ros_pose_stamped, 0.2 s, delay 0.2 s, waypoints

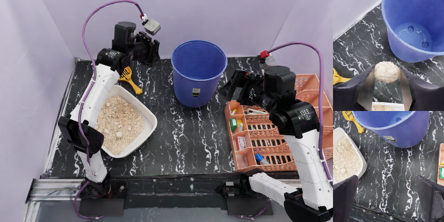R 251 -194 375, 82 31 -48, 13 -92 -38, 86. L 449 78 346, 67 -59 -45, -66 -75 1, 33. Camera -182 27 972, 51 1 -86, 0 -100 -1
right_pose: {position: {x: 0.2505, y: -0.1942, z: 0.3746}, orientation: {x: -0.861, y: 0.036, z: -0.467, w: 0.201}}
right_gripper: {position: 0.0862}
left_pose: {position: {x: 0.4486, y: 0.0776, z: 0.3456}, orientation: {x: 0.799, y: -0.298, z: 0.488, w: 0.188}}
left_gripper: {position: 0.0331}

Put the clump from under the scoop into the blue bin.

right_pose: {position: {x: 0.2506, y: -0.1942, z: 0.3748}, orientation: {x: -0.861, y: 0.036, z: -0.467, w: 0.201}}
left_pose: {position: {x: 0.4874, y: -0.0486, z: 0.3595}, orientation: {x: 0.760, y: -0.259, z: 0.564, w: 0.191}}
left_gripper: {position: 0.0000}
